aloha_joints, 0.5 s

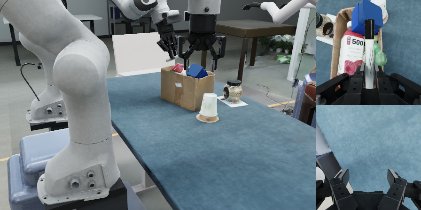R joints -22 -40 22 -154 15 115 -122, 340 -245 295, -1 0 -100, 91 -42 0, 68. L joints -70 -19 72 -141 -7 145 40, 506 209 227, 17 -37 -92, -97 -24 -8, 14. Camera -143 -932 518, 41 83 -38, 90 -44 1
[-1.230, -0.330, 1.264, -2.467, -0.121, 2.524, 0.695, 0.16, -0.392, -0.703, 0.376, -2.684, 0.261, 1.999, -2.131, 0.80]

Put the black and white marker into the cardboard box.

[-1.556, -0.284, 1.593, -2.461, -0.226, 2.607, 0.794, 0.00, -0.392, -0.703, 0.376, -2.684, 0.261, 1.999, -2.131, 0.80]
